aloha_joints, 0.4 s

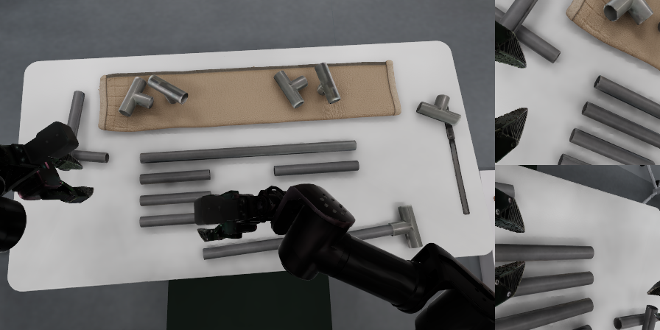R joints -41 -20 64 -102 -6 51 47, 365 127 53, -4 63 -77, 100 6 0, 38. L joints -33 61 -35 -99 -3 53 -72, 460 387 89, 12 -21 -97, -86 -51 0, 52. Camera 318 39 842, 22 -3 -97, -2 -100 3
[-0.575, 1.056, -0.605, -1.725, -0.056, 0.917, -1.249, 0.56, -0.720, -0.351, 1.121, -1.786, -0.113, 0.887, 0.814, 0.41]

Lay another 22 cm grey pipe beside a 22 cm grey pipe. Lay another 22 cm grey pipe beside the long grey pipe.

[-0.528, 0.973, -0.440, -1.680, 0.019, 1.133, -1.118, 0.57, -0.713, -0.476, 1.113, -1.971, -0.123, 0.964, 0.836, 0.57]
